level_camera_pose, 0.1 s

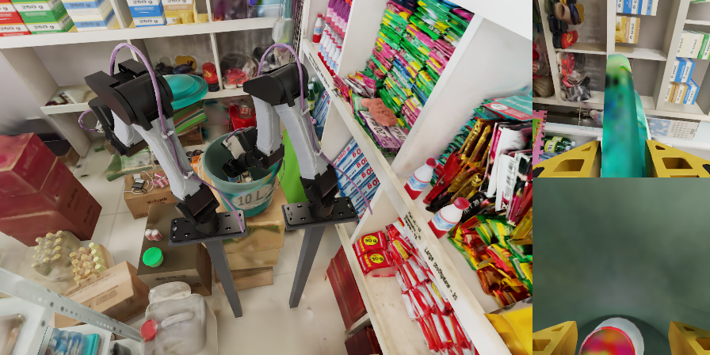R -129 687 658, -61 65 45, 59 0 80, 55. L -426 460 714, -12 7 99, -10 -99 6, 23. Camera 638, 0 76 65, 100 0 0
R468672414439565545559500580055 L393615428488507599490401506023

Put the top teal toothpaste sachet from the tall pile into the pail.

R469666414440566544560500580055 L393615428488507599490401506000
